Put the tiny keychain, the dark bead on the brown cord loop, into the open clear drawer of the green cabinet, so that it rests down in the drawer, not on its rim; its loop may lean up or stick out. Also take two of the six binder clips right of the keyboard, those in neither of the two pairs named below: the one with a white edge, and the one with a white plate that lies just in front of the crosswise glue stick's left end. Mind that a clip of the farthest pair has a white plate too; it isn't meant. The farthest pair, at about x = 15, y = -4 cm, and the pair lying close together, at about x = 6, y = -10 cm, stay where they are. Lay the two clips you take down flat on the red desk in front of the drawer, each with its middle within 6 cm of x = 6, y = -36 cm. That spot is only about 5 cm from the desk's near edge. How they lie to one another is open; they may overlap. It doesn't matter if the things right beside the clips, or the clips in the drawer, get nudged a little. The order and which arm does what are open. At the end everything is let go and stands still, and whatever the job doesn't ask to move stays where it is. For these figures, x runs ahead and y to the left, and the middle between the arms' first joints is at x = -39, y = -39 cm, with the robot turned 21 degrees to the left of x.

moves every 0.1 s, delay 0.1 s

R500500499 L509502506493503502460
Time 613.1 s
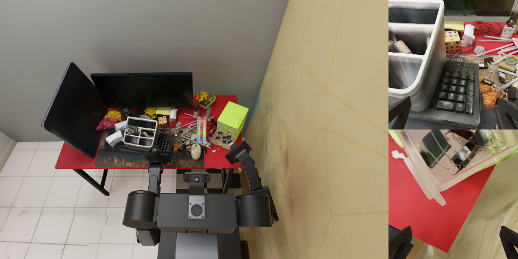C557 R553805404501584554578465552099e587791311 L437803409499537593600501501099e427800290

R501500498500500500500 L519503514486508504460
R500500495501501502500 L524496523487510505460
R501501492501502503500 L522494525487510506461
R501501488502502504500 L517500521485509506477
R499498487503502505500e507499483 L516501522485509506491
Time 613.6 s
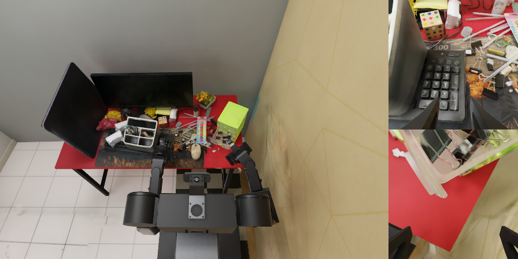C557 R553806403500584555580467551100e587791309 L446806414507560580599504489030e426800303

R500497484503502506500e508499480 L514501523485509506500
R500497482504501505500 L514502524485509505500
R503498480504502506500 L511503524485509506500
R503498480504503507500 L511504524484509506500
R503497480504503507500 L509504524484509506500
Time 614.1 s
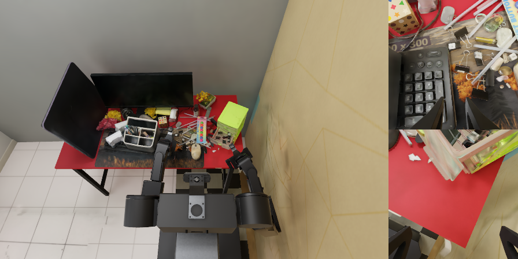C557 R551806396490579560586476546100e587792298 L454808423511581557596506472024e426795324

R502497479504503508500 L509503524484509505500
R501497478505503508500 L509505523483509505500
R501497478505504508500 L510507523483509505500
R500498478504503508500 L511510523483508505500
R498497480504503509500 L513513521482508505500e504464548
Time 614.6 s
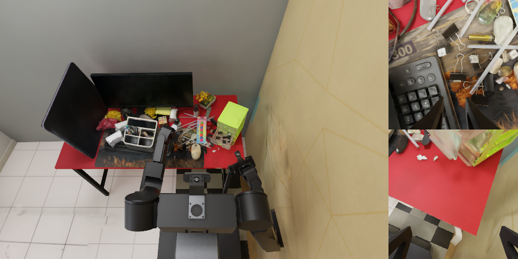C557 R553806386483572567591485539100e587791282 L457810433510595530590504457024e426785346

R497498481503503509500 L515519515486507503500e504469537
R497498482503503508500 L507524511491506505500
R498498484503503507500 L503524503494503502500
R498498485503502506500 L504520499496501501500
R498498488502502505500 L506510501
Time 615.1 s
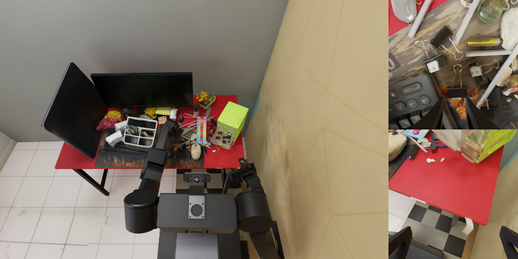C557 R553806378476565572594496535100e585789270 L460820438508599512587499450024e427775359

R498498490501502504500 L507505502
R497497494502501503500 L505503502
R498497495 L504502502
R498498496 L504499502e497494505
R498498498 L504498502e497494505
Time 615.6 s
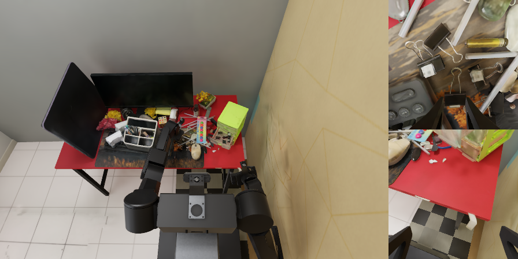C557 R553806375475563574594499533100e584788265 L461824438508599511587498451024e428774359

R498498499 L501496504
R498498499 L497495505
R498498499 L497495505
R498498499 L497497503
L497499501
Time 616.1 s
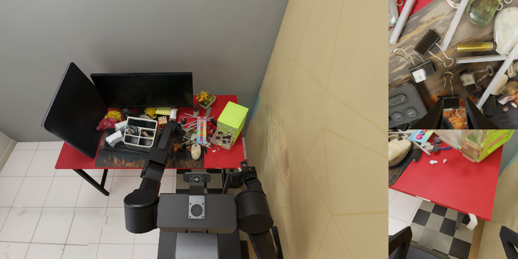C557 R552805375475562574594499533100e584788264 L464823438509599511586498449024e428773360

L497500501
L497500500
L497500500
L498499500
hold
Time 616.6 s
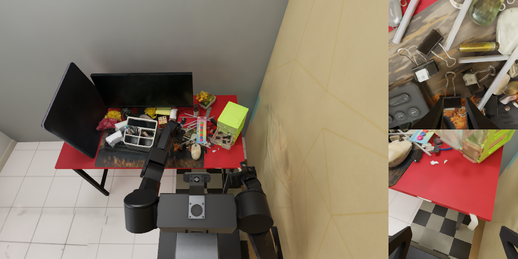C557 R552805375474562574594500533100e583788264 L463823438508599511586499449024e428773360

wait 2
L499504501500499500500
L498508502500497500500
L498511501499497500500
L500512500
L502512500
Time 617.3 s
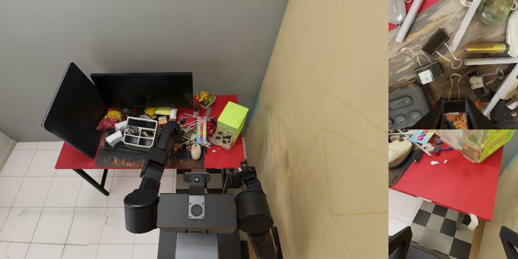C557 R552805375474562574594500533100e583788264 L462825439508599512587499451024e428773360

L503511500
L505510499
L505509498
L506507498
L506506499
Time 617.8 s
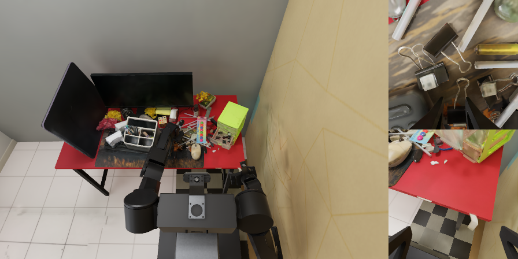C557 R552805375474562574594500533100e583788264 L460830440507599512588499453024e428773361

L506504499500500500481
L505505497499500500481
L506504496499501500492e500499501
L507504496499501500506
L508504496499501499505
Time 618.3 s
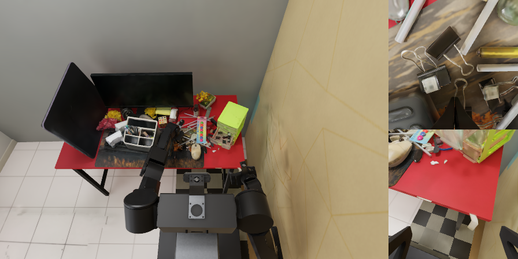C557 R552805375474562574594500533100e583788264 L460830440506599513588501453001e428772361

L504503497
L505503497
L504503497
L502498498
L501493498
L502485499
L503477501
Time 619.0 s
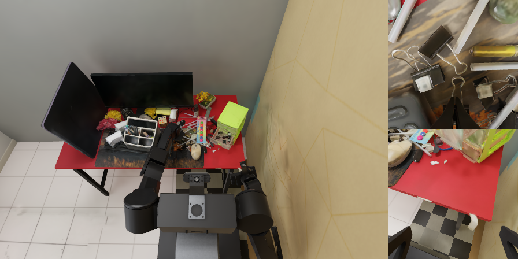C557 R552805375474562574594500533100e583788264 L461830439506599511588500452002e428772361

L503468501
L502462500
L500474502
L498488503e492496501
L495498501e493496501
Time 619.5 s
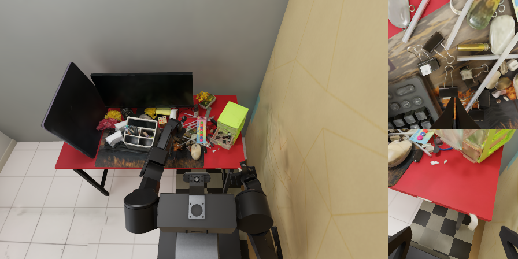C557 R552805375474562574594500533100e583788264 L464817438508599511588498452002e427773360

L491498502
L496496503
L497496502
L498498501
L498497502
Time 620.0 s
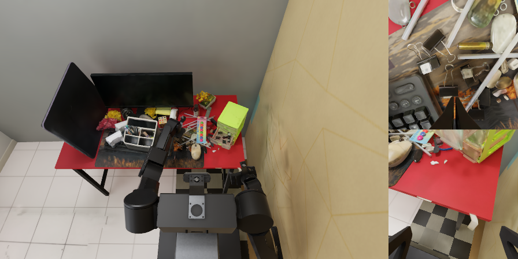C557 R552805375474562574594500533100e583788264 L463818438508599511588498452002e426772360

L498499501
L499499501
hold
hold
hold
L499505502500500500522
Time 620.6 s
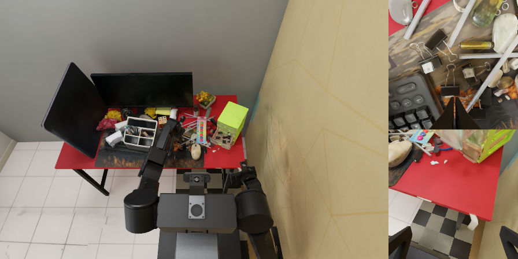C557 R552805375474562574594500533100e583788264 L463818438508599511588498452002e425772360

L499510504500500500522
L498515503499500501513
L498518502
L500519501
L502518501
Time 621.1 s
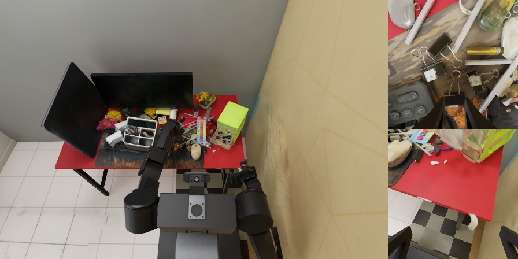C557 R552805375474562574594500533100e583788264 L461822440508599513588499452022e425771361

L502517500e502494506
L503517499e502495505
L504514498
L503512498
L504509499
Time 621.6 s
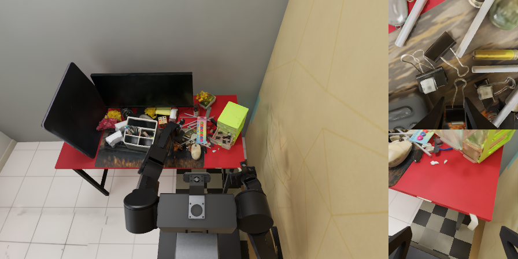C557 R552805375474562574594500533100e583788264 L461829441507599513588500453022e426769363

L504507499
L504504499
L505504497
L505504497
L505504497
L505504497
L505504497
L505504498
L504503498
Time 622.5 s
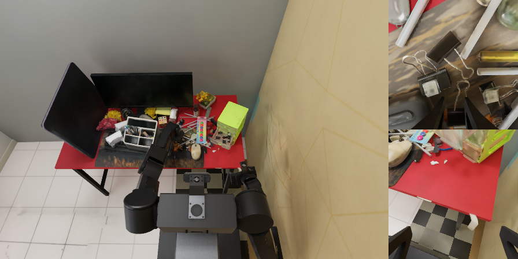C557 R552805375474562574594500533100e583788264 L460830441507599513588500453022e426769363

L504502498
L502502498
L502502498
L501502499
L501502499
L500502499
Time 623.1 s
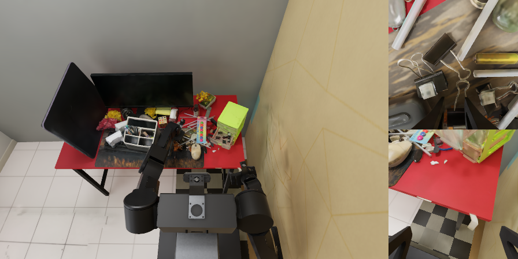C557 R552805375474562574594500533100e583788264 L461830441507599512588500453022e427769364

L500502498
L500502498
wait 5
L500498499
L500495499
L501493501500497499500
L502492504501494499500
L503492505501494499500
L504493505501495499500
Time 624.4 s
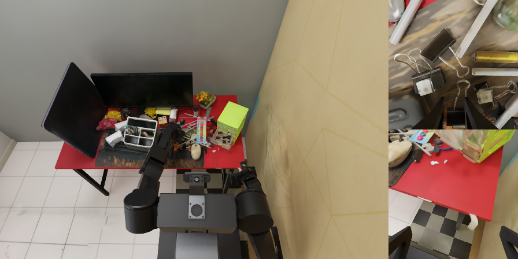C557 R552805375474562574594500533100e583788264 L462830440506599511590500456022e427770363

L502493505502497499500
L501493505
L499493505
L499493505
L499493505
